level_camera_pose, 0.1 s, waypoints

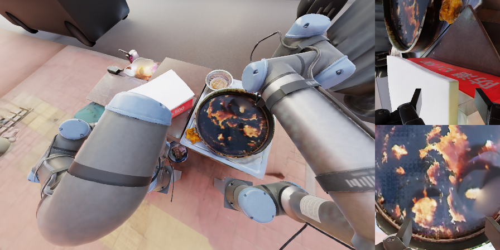R 305 483 345, 0 100 0, 19 0 98, 87. L -346 568 278, 70 57 42, -50 82 -29, 65. Camera 767, -8 91 40, 100 9 0
R576621336500600500519500598087 L413642320570557542450582471065

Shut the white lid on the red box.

R576621336500600500518500598087 L396622309570557542450582472087
